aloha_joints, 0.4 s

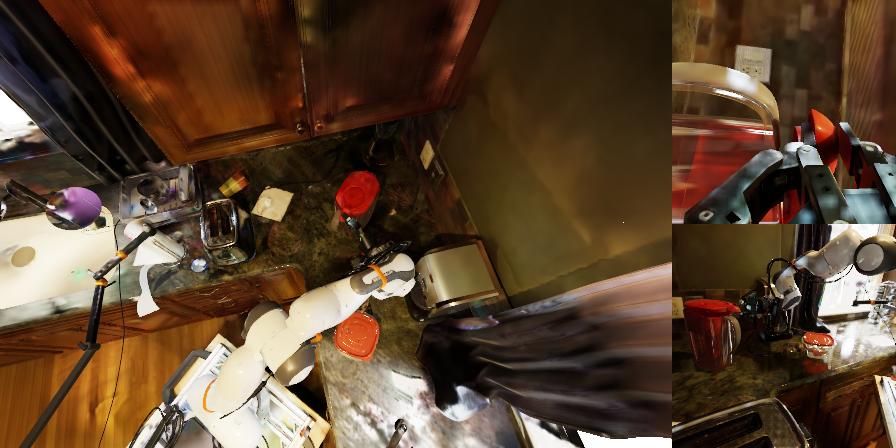R joints -4 36 -17 -92 100 80 -46, 722 62 267, 28 96 8, -15 -3 99, 21. Camera 291 -193 1324, 34 23 -91, 57 -82 0
[-0.073, 0.630, -0.297, -1.601, 1.742, 1.394, -0.797, 0.25]

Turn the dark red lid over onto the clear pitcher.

[-0.074, 0.653, -0.294, -1.600, 1.748, 1.393, -0.827, 0.00]
